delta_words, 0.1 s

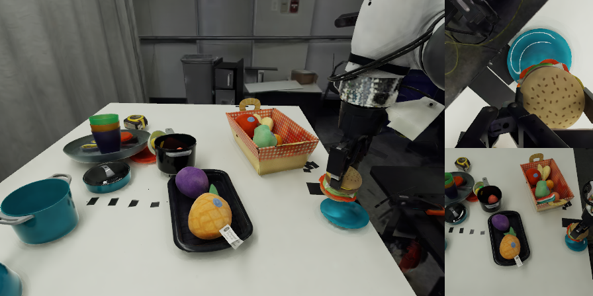R 252 308 429, 0 100 0, -75 0 -66, 64. Camera 399, 0 48 88, 100 0 0

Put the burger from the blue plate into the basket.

R right 1 up 2 tipaway 0 close 40
